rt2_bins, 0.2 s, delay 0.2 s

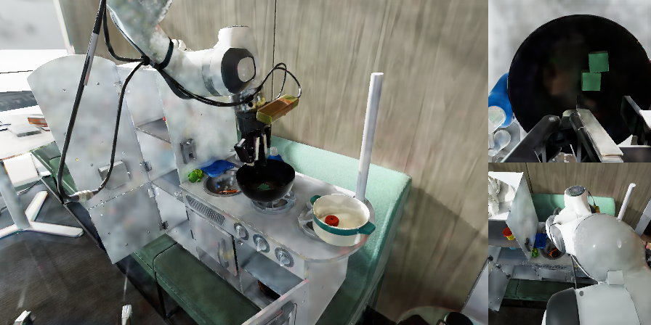R 504 -376 554, 2 -17 -99, -78 61 -12, 43. Camera -162 -318 880, 90 -2 -43, -3 -100 0

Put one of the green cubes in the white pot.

0 128 128 128 128 129 128 136
